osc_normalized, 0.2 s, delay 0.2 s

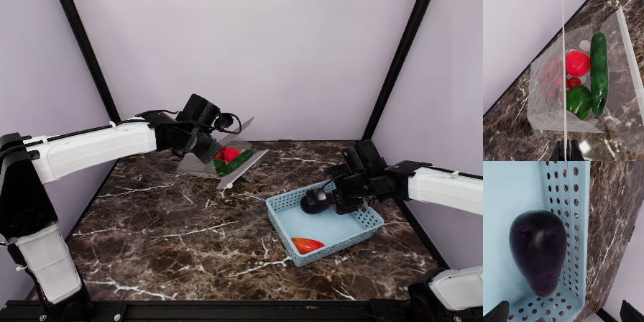R 304 -256 129, 59 20 -78, 75 21 62, 89. L 391 112 237, 74 -14 -66, -54 -71 -45, 1. Camera -180 8 658, 77 1 -64, 0 -100 -1

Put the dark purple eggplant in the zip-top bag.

[0.002, 0.001, 0.000, 0.000, 0.000, 0.000, -0.89, 0.000, 0.000, 0.000, 0.000, 0.000, 0.000, 1.00]
